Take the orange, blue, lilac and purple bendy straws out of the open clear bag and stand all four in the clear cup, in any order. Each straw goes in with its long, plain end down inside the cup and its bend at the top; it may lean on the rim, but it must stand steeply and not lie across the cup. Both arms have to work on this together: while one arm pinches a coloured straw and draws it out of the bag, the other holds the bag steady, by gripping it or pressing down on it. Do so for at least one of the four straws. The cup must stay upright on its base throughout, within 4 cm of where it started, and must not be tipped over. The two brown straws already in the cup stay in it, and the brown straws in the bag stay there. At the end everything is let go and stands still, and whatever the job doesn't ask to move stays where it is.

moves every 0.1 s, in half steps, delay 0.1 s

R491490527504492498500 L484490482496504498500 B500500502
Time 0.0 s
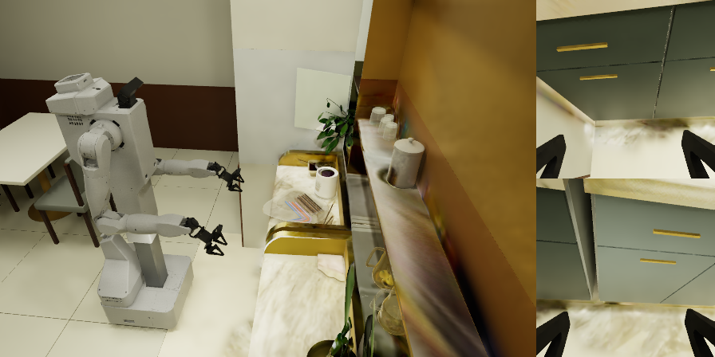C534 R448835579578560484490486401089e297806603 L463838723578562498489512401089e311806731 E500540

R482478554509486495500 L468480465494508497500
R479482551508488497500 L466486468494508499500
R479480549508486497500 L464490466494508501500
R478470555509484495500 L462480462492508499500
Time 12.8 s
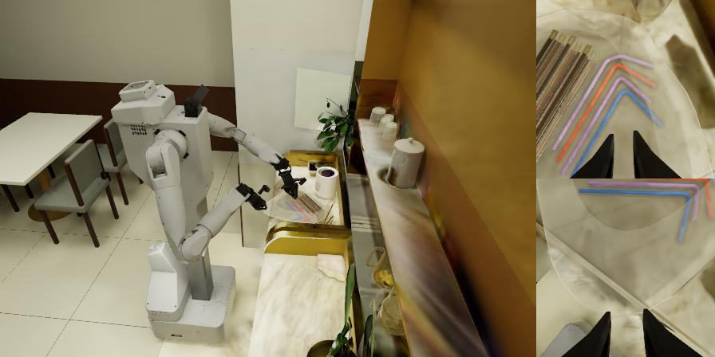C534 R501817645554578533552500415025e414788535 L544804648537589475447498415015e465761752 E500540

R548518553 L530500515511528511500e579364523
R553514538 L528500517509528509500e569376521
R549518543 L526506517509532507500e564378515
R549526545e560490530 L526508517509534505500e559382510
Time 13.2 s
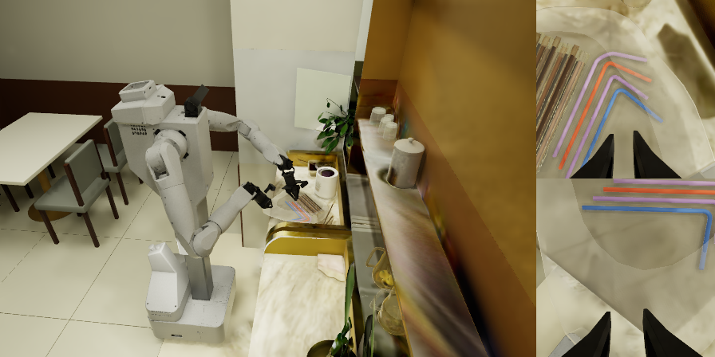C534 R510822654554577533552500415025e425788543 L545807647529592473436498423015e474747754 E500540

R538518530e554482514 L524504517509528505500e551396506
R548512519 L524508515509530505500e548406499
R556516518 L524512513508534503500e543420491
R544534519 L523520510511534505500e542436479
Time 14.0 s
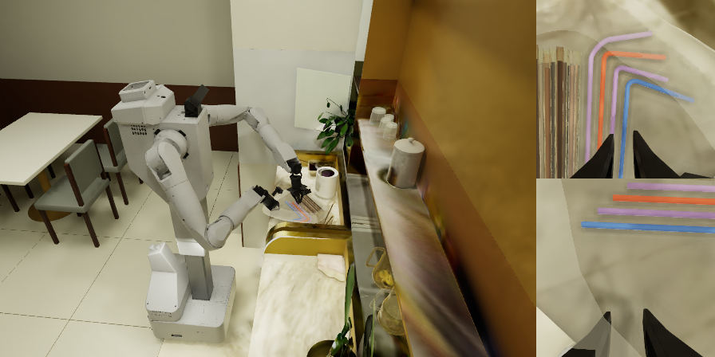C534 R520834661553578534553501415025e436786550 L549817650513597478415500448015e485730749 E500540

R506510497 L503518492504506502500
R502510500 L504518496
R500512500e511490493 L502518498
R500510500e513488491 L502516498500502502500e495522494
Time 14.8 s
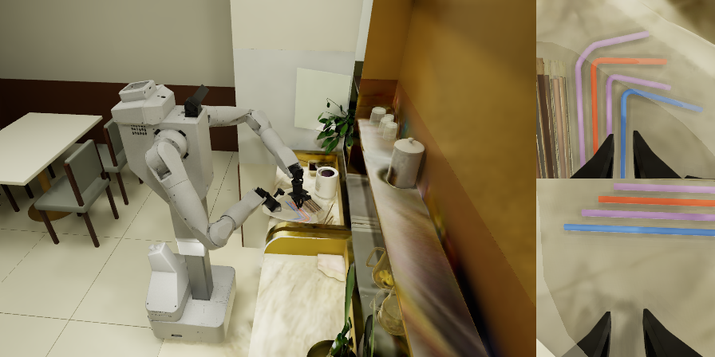C534 R522836660555576534552500415025e438784549 L549824649511597480413500451015e487733744 E500540

R495512490 L498510498
R495512492 L500506498e494516501
R495510494e505494491 L498502496e494514501
R495510492e503494492 L494506499
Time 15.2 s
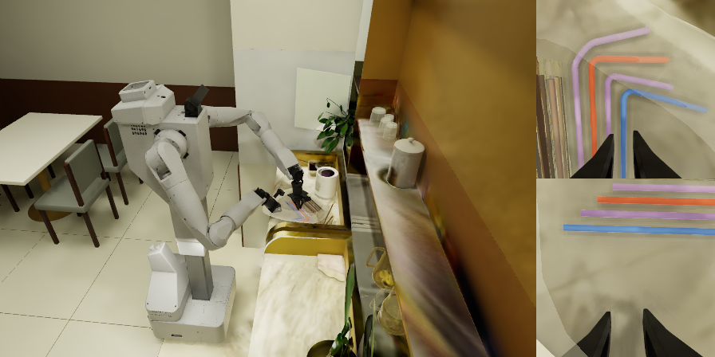C534 R522836660556575534552500415025e438784548 L550825649512597480413500451015e486734744 E500540

R497508492 L494506501
R495508494
R495508494
R495508494
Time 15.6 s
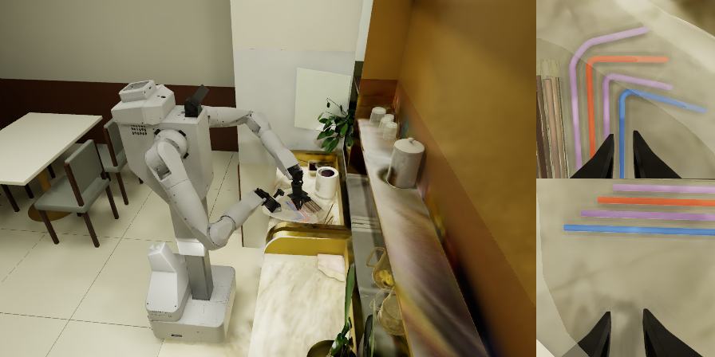C534 R522836660556576535552501415025e439783547 L549825649511597480413500451015e486735744 E500540

R498508496
R498508496
R498506496
R498506498
R498506496
R498504498
R498506498
R498506498
R498506498
R498504498
R498506498
R498506498 L498510502
R498506498 L496520504500498498500
R498506498 L498524504
R498506498 L496526502
R498504498 L500520502
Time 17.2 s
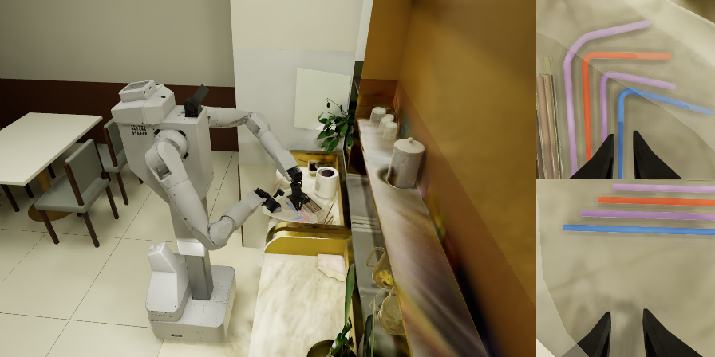C534 R522836660556576535552501415025e439783547 L548830650511597480414500450015e485737744 E500540

R498506498 L502512498
R498506498 L502510496e494518497
R498506498 L502512498e494520497
R498504498 L496520500
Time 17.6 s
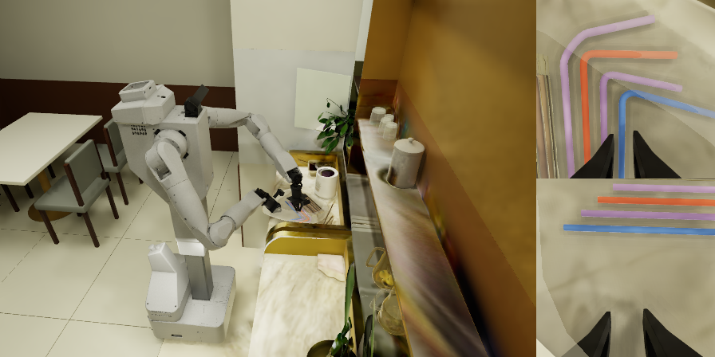C534 R522836660556576535552501415025e439783547 L549831649512597479414500450015e485739744 E500540

R498506498 L496516500
R498506498 L500506498
R498506498 L504500496
R498506498 L504498498
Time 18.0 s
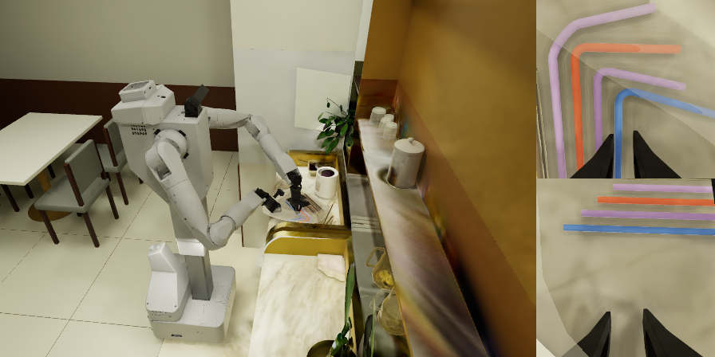C534 R522836660556576535552501415025e439783547 L548834650511597480414500450015e484740743 E500540

R498506498 L504498498
R498506498
R498504498
R498504498
R498506498
R498506498
R498506498
R498506498
R498506498
R498504498
R498506498 L504502500
R498506498 L506504499502502500500
R498506498 L504506500
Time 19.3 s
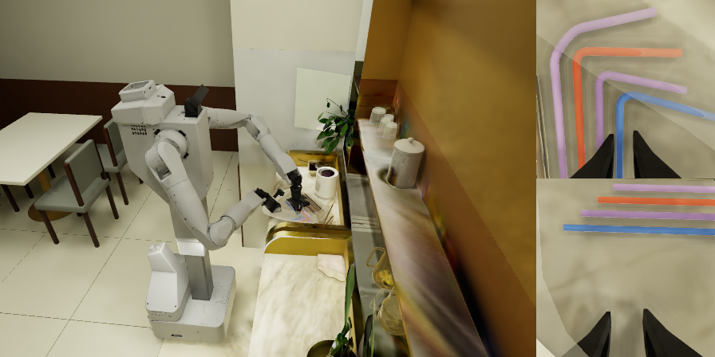C534 R522836660556576535552501415025e439783547 L549834650512597480413500450015e485741743 E500540

R498506498 L500508498
R498506498 L500506498
R498506498 L500508500
R498506498 L500508502
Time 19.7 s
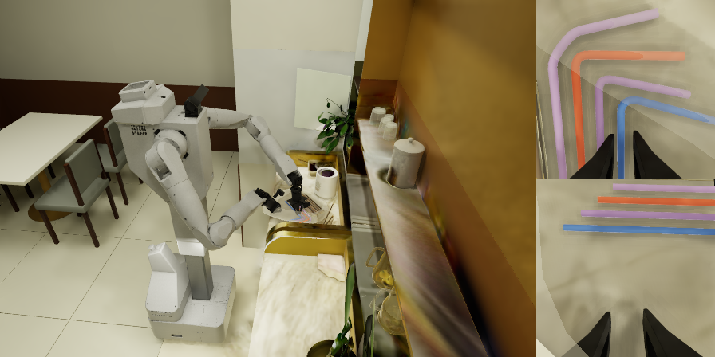C534 R522836660556576535552501415025e439783547 L549835649512597481413501451015e485741742 E500540

R498506498 L498508500e494514501
R498506498 L498504500e494512501
R498504498 L492508501
R498506498 L492508505
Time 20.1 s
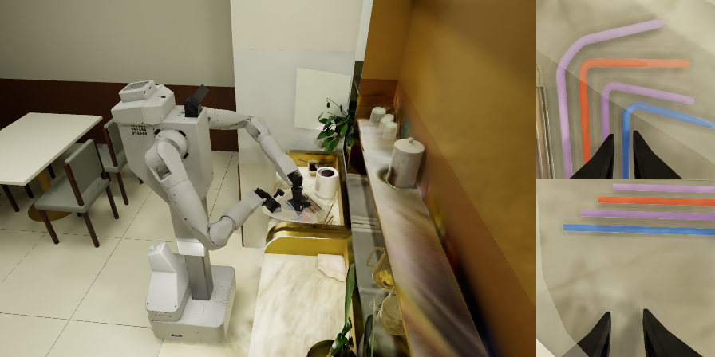C534 R522836660556576535552501415025e439783547 L550835649513597480413501451015e485742741 E500540

R498506498 L494506505
R498506498 L496504504
R498506498 L496502502
R498506498
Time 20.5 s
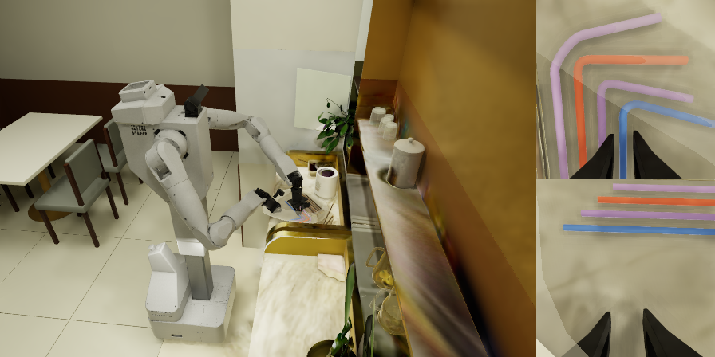C534 R522836660556576535552501415025e439783547 L550836649512597481413501451015e484742742 E500540

R498506498
R498506498
R498506498
R498506498
R498506498
R498504498
R498506498 L502500500500500500485
R498506498 L500502500500500500485
R498506498
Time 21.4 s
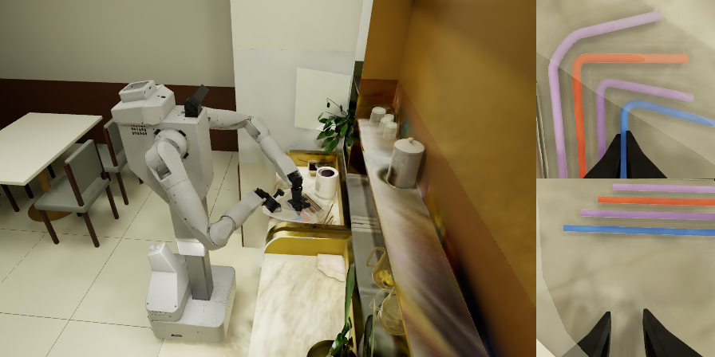C534 R522836660556576535552501415025e439783547 L549836649512597481413501451004e484742742 E500540

R498504498
R498506498
R498506498
R498506498
R498506498
R498506498
R498504498
R498504498
R498506498
R498506498
R498506498
R498506498
R498508496 L502488502498500500496
R495510494 L502478502496500500496
R495512492 L507456507492500497496
R495512492 L513440513489500493496
R495512492 L526424519485500490496
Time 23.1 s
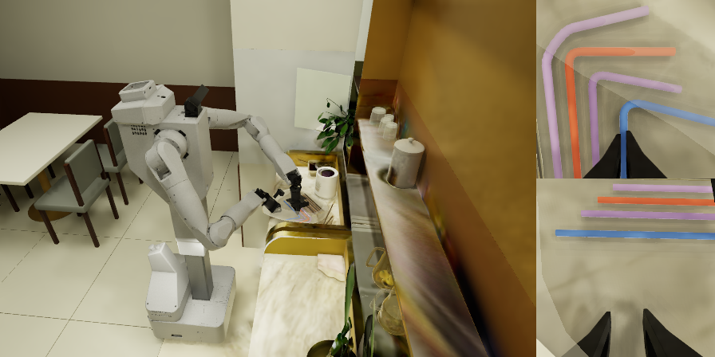C534 R522836660556575535552501415025e439783547 L548830650513596475412499452004e482740747 E500540

R495512492 L533418523480500486496
R495512492 L527436523485498490496
R495512494e505492493 L523440510483498490496
R495512494e507492493 L525432489476500486496
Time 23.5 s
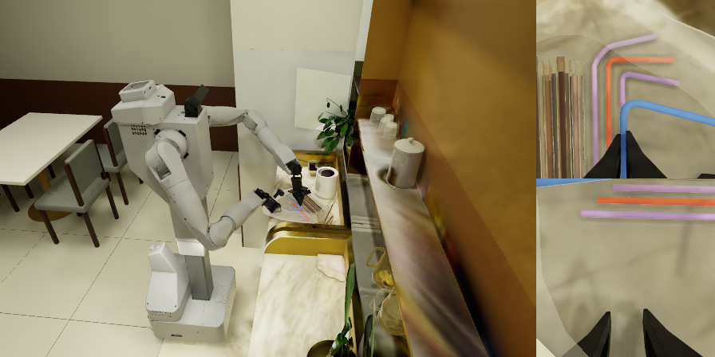C534 R522836660556575535552501415025e439783547 L553819654519592466413500451004e480736754 E500540

R497512494 L520440482479500488496
R495512494 L522442482481500488496e488502515
R495512494 L528438477476500486496
R495512494 L520450480481500488496
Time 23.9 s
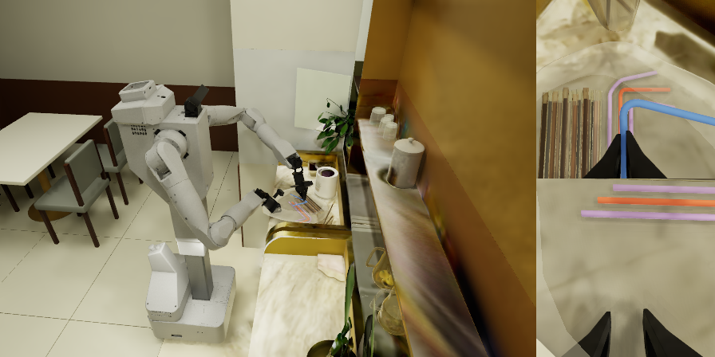C534 R522836660556575535552500415025e440782546 L558805647528582450412500452004e477735757 E500540

R495512494 L521458488483498490496
R495512494 L522458484481500490496
R495512494 L522456482483500492496
R495512494 L517466488489500493496
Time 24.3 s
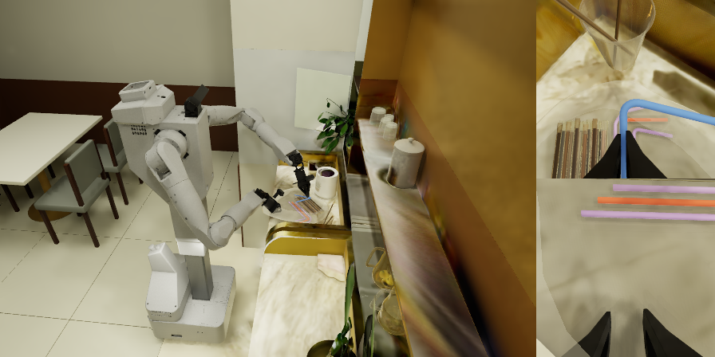C534 R522836660556575535552500415025e440782546 L562797644533573440412500452004e476735759 E500540

R495512494 L515472488489500495496
R495512494 L515476490491498495496
R495512494 L511480491493498495496
R495512494 L511480493494500497496
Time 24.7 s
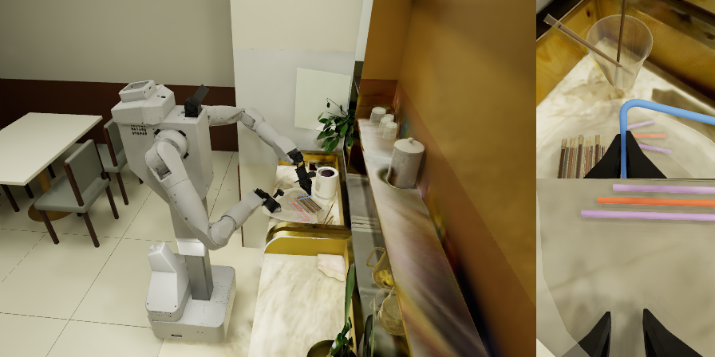C534 R522836660556575535552500415025e440782546 L564793642535569437413500451004e476735759 E500540

R495512494 L509482493494500497496
R495512494 L509482493494500497496
R495512494 L509482493494500497496
R495512494 L511484493494500497496
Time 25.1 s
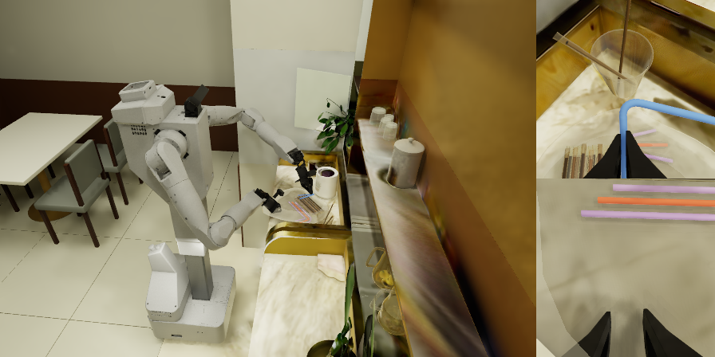C534 R522836660556575535552500415025e440782546 L565791641537565434412500452004e476735759 E500540

R495512494 L508488495
R495512494 L506492497
R495512494 L504494500
R495512494 L502494500
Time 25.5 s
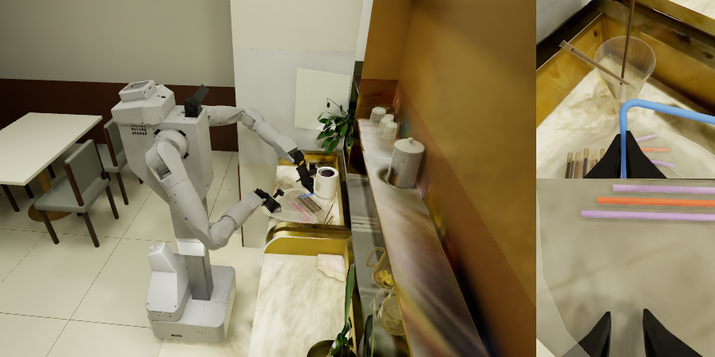C534 R522836660556575535552500415025e440782546 L566790641537565433413500451004e476736759 E500540

R495512494 L502494500
R495512494 L502494498
R495512494 L502494498
R495512494 L502496500
R495512494
R495512494
R495512494
R495512494
R495512494
R495512494
R495512494 L510476483494500497497
R495512494 L520454464489500493497
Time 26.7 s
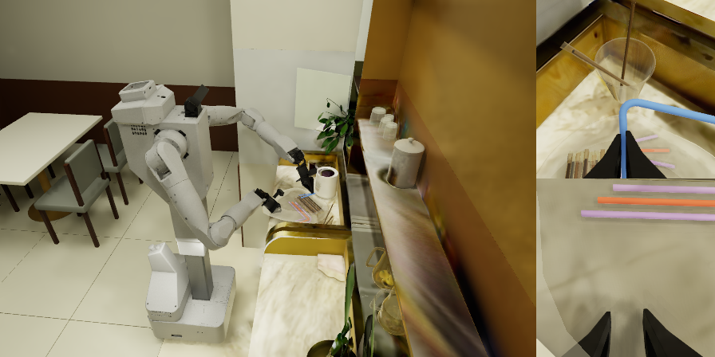C534 R522836660556575535552500415025e440782546 L567788640538563432413500451004e477736758 E500540

R495512494 L518456466489500493497
R495512494 L516460458487500491497
R495512494 L521454455485500490497
R495512494 L520462462487500491497
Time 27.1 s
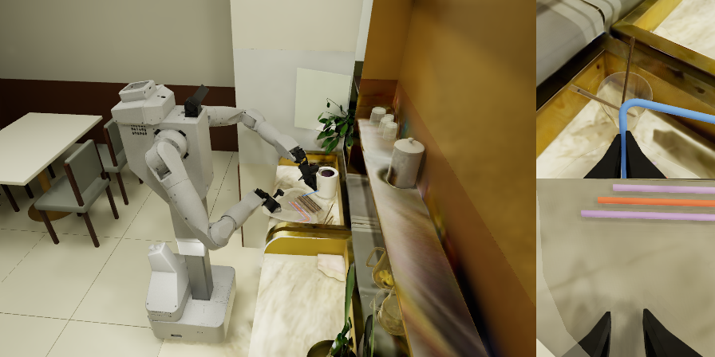C534 R522836660556575535553500415025e440782546 L571778633541554426413501451004e479736755 E500540

R496512496 L521464453483500492497
R495512494 L527464449479500488497e510530465
R495512494 L525470451481500490497e508532465
R495512494 L520484446479500490497
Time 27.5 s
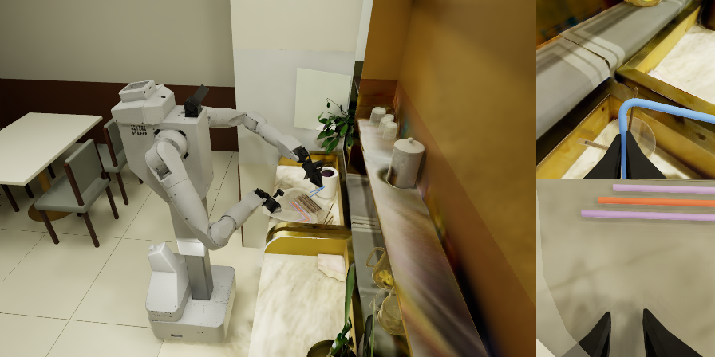C534 R522836660556575535553500415025e440782546 L577767624546538420413501451004e481739749 E500540

R495512494 L522488441474502487497
R495512494 L517494454481502490497
R495512494 L519500452479500488497
R496512496 L528496443470500483497
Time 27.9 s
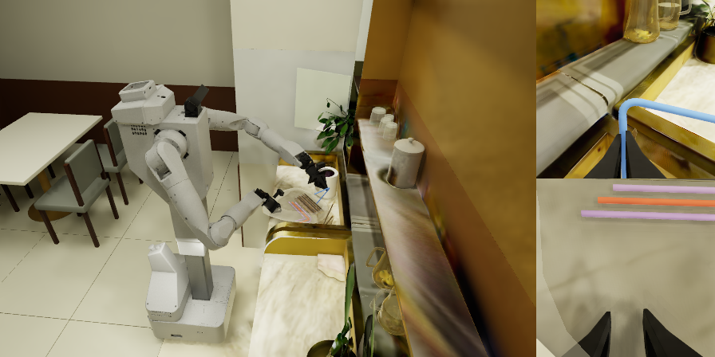C534 R522836660556575535553500415025e440782546 L581764614548520415413501451004e483746740 E500540

R495512494 L523532453470500485497
R495512494 L506566459474502487497
R496512496 L494590485483500494497
R496512496 L492594503492498499497e473558473
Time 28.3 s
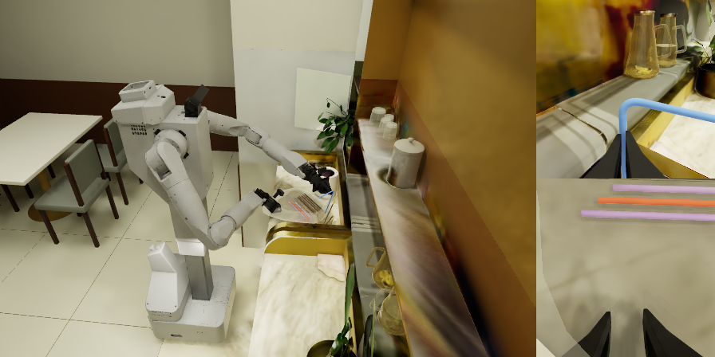C534 R522836660556575535553500415025e440782546 L585773607549497413413500451004e482756731 E500540

R495512494 L491566507e478540486
R495512494e506494495 L493556507
R496512496 L495556507
R495512494 L499548506
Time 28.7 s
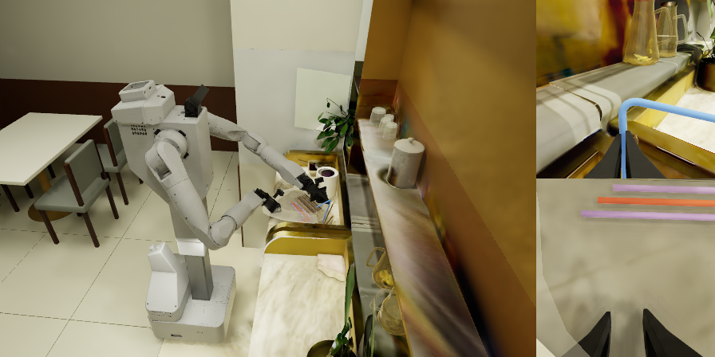C534 R522836660556575535553500415025e441782546 L584784610550497413413500450003e478762728 E500540

R496512496 L496542500
R496510496 L494536499
R496508498 L492536501
R496508498 L494528501e489518489
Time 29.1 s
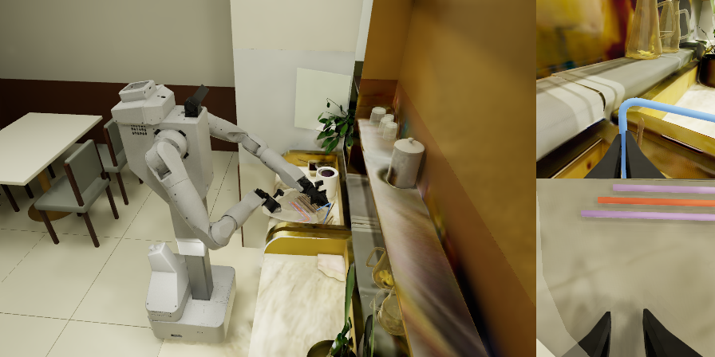C534 R522836660556575535552500415025e441781546 L584790610550496413413500450003e477764726 E500540

R496508498 L496518500e491514491
R498508498 L494520499
R498506498 L494522499
R498506498 L496522500
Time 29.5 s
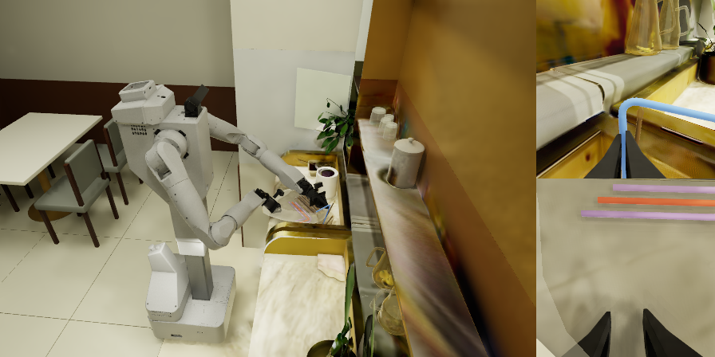C534 R522836660556575535552501415025e441781546 L584792611550496413413500450003e476766726 E500540

R498504500 L496522500
R498504500 L494518501
R498506500 L496510498
R498506500 L498506498
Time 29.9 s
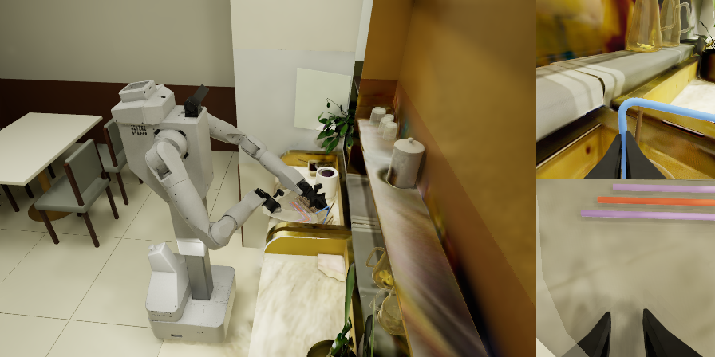C534 R522836660556575535552501415025e441781546 L584794611550496413413500450003e476766725 E500540

R498506500 L498504498
R498504500 L498504498
R498504500 L498504498
R498506500 L498504498
R498506500 L498502498
R498504500
R498504500
R498506500
R498506500
R498504500
R498504500
R498506500
R498504500 L500500500500500498514
R498506500 L500500500500500498513
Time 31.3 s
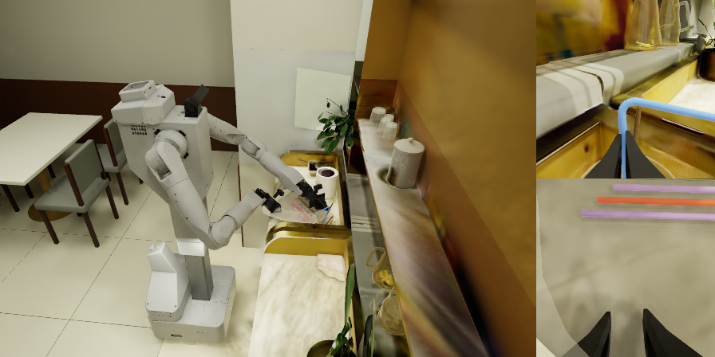C534 R522836660556575535552501415025e441781546 L583794611549497413413500450005e476766725 E500540

R498504500 L500502500498500500510
R498504500
R498506500
R498506500
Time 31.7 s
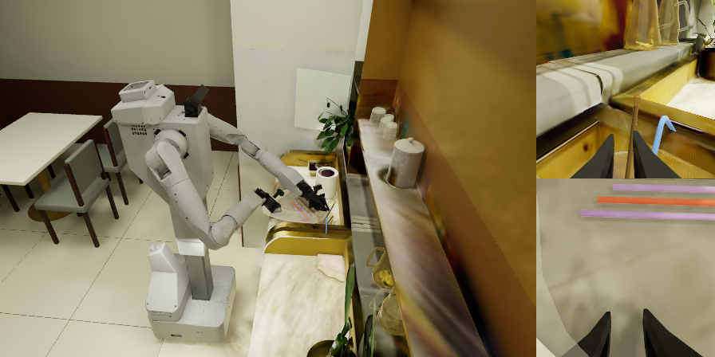C534 R522836660556575535552501415025e441781546 L583795611549496413413500451015e476767725 E500540

R498504500
R498504500
R498506500
R496506500
R498504500
R498504500
R498506500
R498506500
R498504500
R498504500 L487494526513500507500
R498506500 L471488551523500512500
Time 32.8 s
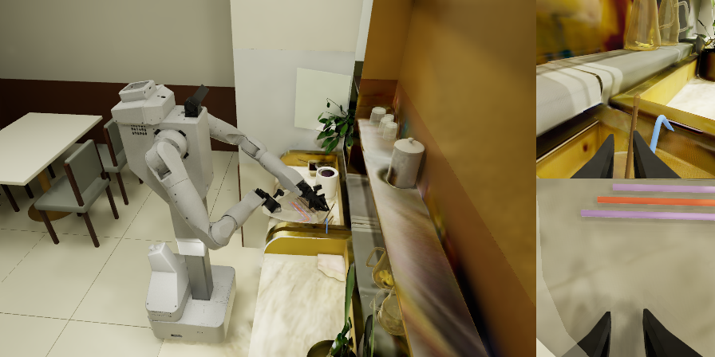C534 R522836660556575535552501415025e441781546 L580796610548502412412499452015e475765730 E500540

R496506500 L476484555519502508500
R498504500 L487488568523498510500
R498504500 L475498567532498515500
R498506500 L456496559534502516500
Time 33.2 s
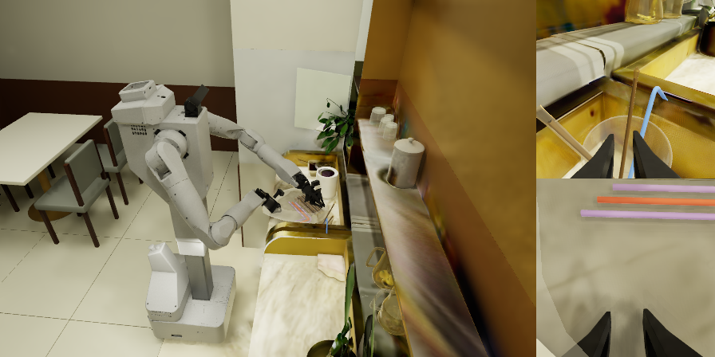C534 R522836660556575535552501415025e441781546 L575796621547520414413499451015e473760741 E500540

R498506498 L460500561534500516500
R498504500 L466504562534498516500e484468554
R498506500 L468508558534498516500e487472544
R498506500 L467512550534500516500
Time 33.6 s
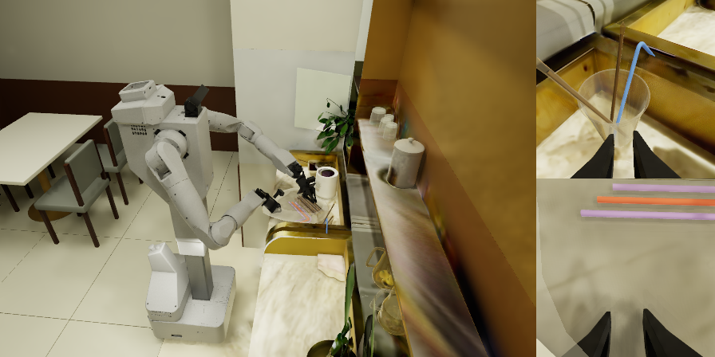C534 R522836660556575535552501415025e441781546 L568797632543546423413499451015e472752752 E500540

R498504500 L464520542534502516500
R498504500 L474512539534500514500
R498506500 L480508536534498516500
R498506500 L482510534532500517500
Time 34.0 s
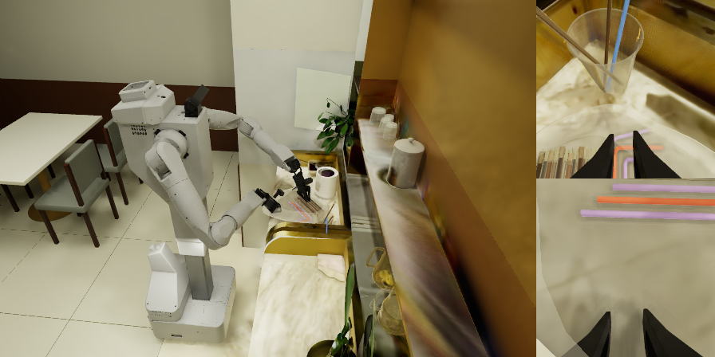C534 R522836660556575535552501415025e441781546 L560803640534570437413499452015e472747756 E500540

R498506500 L484516534532500517500
R498506500 L482528534534500516500
R498506500 L483530528534500516500
R498504500 L488536517532500517500
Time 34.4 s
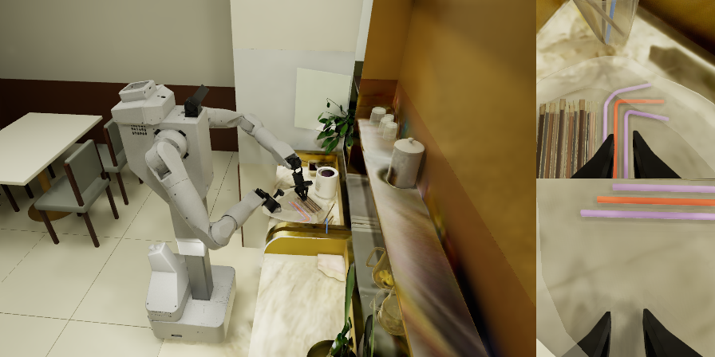C534 R522836660556576535552501415025e441781546 L555809648524587456413499451015e476743754 E500540

R498506500 L493542511532502517500e544468461
R498506500 L498550502530502515500e559448449
R498506500 L508544497528500513500
R498506500 L523522493521500506500e552448446
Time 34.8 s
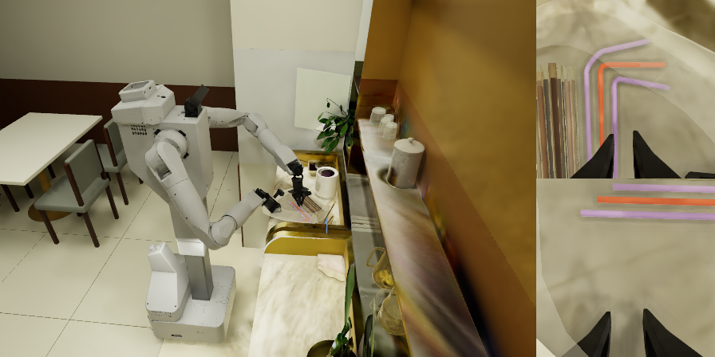C534 R522836660556576535552501415025e441781546 L551823650510597477413498451015e484737746 E500540

R498504500 L525512489512500499500
R498504500 L517512490
R498506500 L504524498
R498506500 L495534509504500504500
